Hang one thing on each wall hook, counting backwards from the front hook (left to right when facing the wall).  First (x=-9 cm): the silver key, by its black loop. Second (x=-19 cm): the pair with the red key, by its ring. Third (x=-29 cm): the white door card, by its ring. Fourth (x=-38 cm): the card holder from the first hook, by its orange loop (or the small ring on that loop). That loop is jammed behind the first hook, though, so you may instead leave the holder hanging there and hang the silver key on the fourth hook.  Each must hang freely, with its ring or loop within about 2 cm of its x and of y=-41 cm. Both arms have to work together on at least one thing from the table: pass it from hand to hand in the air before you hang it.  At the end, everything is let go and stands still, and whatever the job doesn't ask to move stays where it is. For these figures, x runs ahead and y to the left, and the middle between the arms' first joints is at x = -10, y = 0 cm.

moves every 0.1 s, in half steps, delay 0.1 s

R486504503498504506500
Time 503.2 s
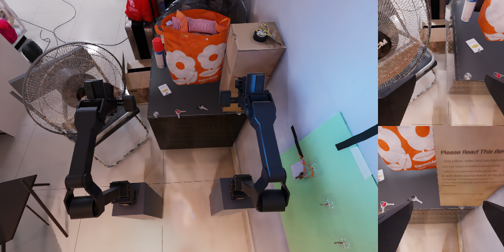C562 R549653371498564577600501502087 L420658368496569573600499506086

R474510508493506512500
R449516511487514523481
R433520514483520530481
R413528517477528534475
R405532521472534535490
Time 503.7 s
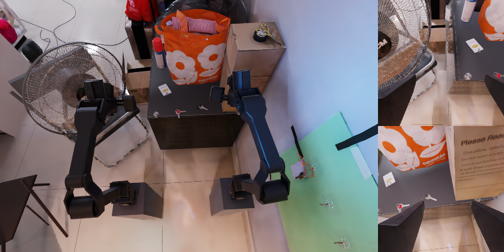C562 R538656374495571571598517491059 L420658368496569573600499506086

R411538529472542530480
R421540537471546526500
R435550549472552518486
R441558557472556513500
R447574557474560508488
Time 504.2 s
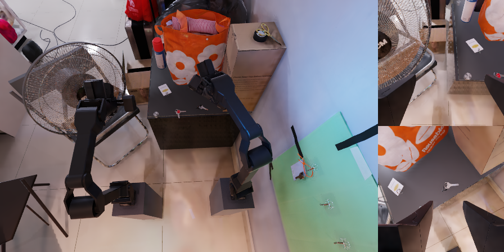C562 R517667383502585552581529449031 L420658368496569573600499506086

R452584555478562503500
R456594546484558498489
R461598537489554496500
R473596526493540495493
R482588521495530496500
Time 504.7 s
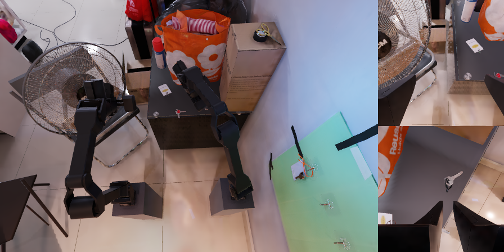C562 R506690394523592532545518413015 L420658368496569573600499506086

R493572514497518497500
R501560509499510497500
R503540503
R504528501
R502514501
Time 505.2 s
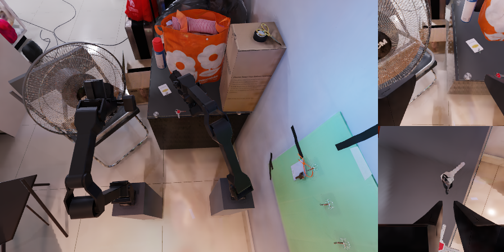C562 R505705396529592527535516408014 L420658368496569573600499506086

R501504503
hold
hold
hold
hold
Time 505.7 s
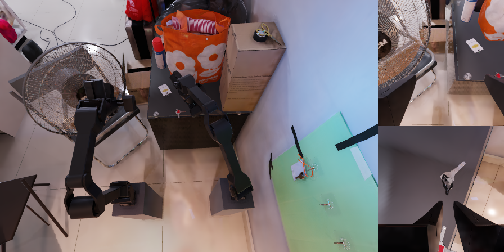C562 R505707396529592527535516408014 L420658368496569573600499506086

R500504500
R502508501
R503520503
R504532508
R505538510
R507542511
R506538506
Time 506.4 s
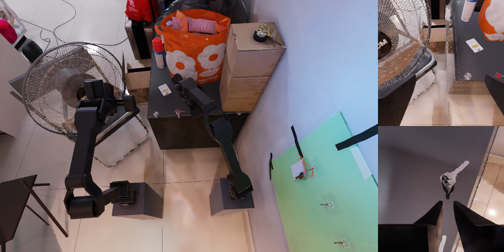C562 R506713398529592527535516408014 L420658368496569573600499506086

R505532504
R503524503
R503518503
R501510503
R499506502
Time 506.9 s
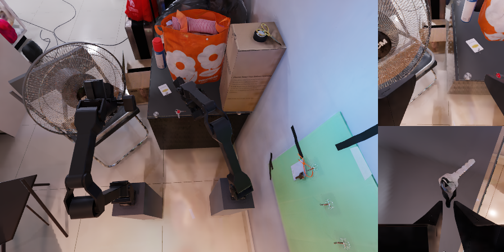C562 R507720399529592527535516408014 L420658368496569573600499506086

hold
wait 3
R496502499
R496504499
R500506500
R502506501
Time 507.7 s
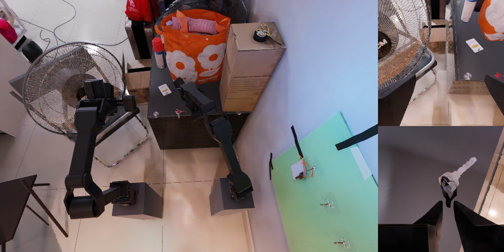C562 R507720399529592527535516408014 L420658368496569573600499506086

R500504500500500500495
R500502500500500500495
R500504500500500500495
R500502500500500500496
hold
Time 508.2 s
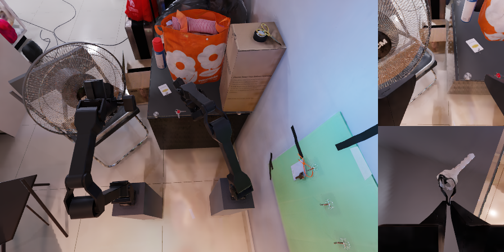C562 R507721399529592527535516408004 L420658368496569573600499506086

hold
hold
hold
R500500500500500500507
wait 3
R500494500
R500488500
R503474499
R501462498
R500446494
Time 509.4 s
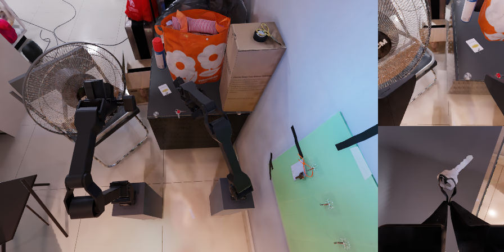C562 R507718399529592527535515408003 L420658368496569573600499506086

R503440486
R504440484
R502446482
R503458486
R504468489
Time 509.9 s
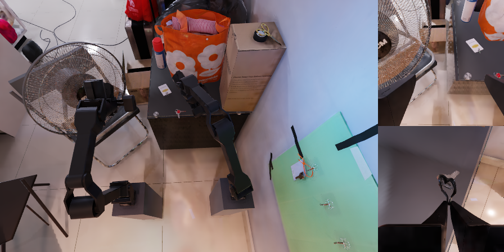C562 R508705396529592527536515408003 L420658368496569573600499506086

R502484494
R501492498
hold
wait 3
R503482497501500503500
R505468491503500503500
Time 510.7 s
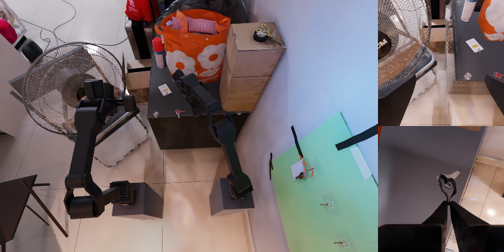C562 R508702394529592527536516408003 L420658368496569573600499506086

R511440481507500509500
R514420473510502512500
R523400461512502515500
R525392449513502517500
R529392438514500520500
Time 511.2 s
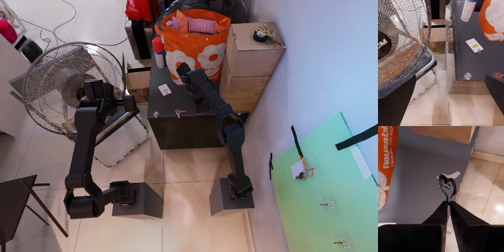C562 R511684388521592534533526409003 L420658368496569573600499506086

R533392433516500521500
R536398424517500519500
R539404416517500519500
R545416410517500519500
R548422409518502519500
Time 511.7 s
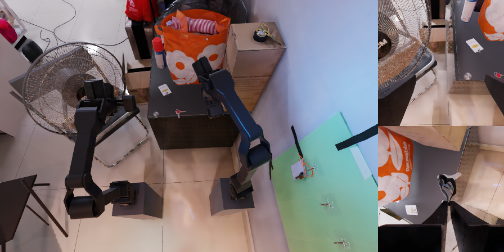C562 R520658369505588547526544414003 L420658368496569573600499506086

R561432409518506519500
R569442410518510519500
R578454409517516517500
R583462407520522516500
R581472400522526515500
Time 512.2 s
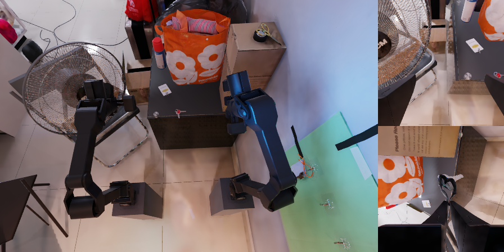C562 R537642346497579561510561421003 L420658368496569573600499506086

R577482394523528513500
R563494387526530511500
R553502383526530511500
R543512392526536510500
R536518400526538505500
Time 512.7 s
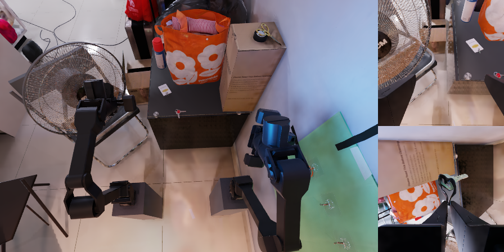C562 R553639321506565576486576436003 L420658368496569573600499506086

R529520425519544501500
R538516443513554500500
R542510460506562500500
R544504467503564499500
R546502466500568500500
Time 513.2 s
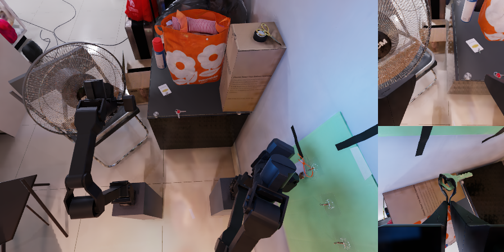C562 R560643302538552576464584460003 L420658368496569573600499506086

R543500463500566500500
R539500457500566500500
R534500453500568500500
R527500450500568500500
R522500446500568500500
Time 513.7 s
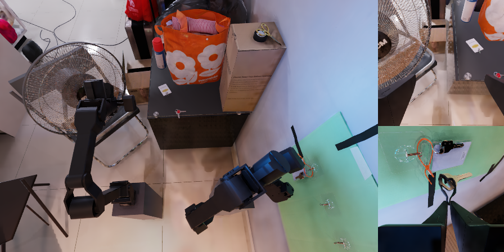C562 R569643293574552542448584487003 L420658368496569573600499506086

R513500445500566500500
R510500444501566498500
R502500443500566500500
R495502443500568500500
R491498443500566500500
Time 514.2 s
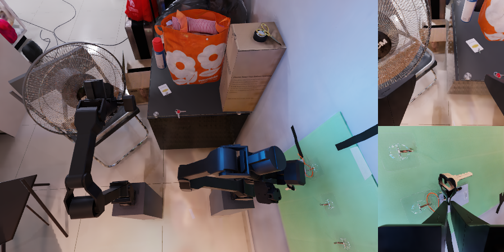C562 R572643282585552494450585518003 L420658368496569573600499506086

R489498447502562501500
R497490450504556501500
R505484451506550502500
R522476446510538502500
R535472445515530501500
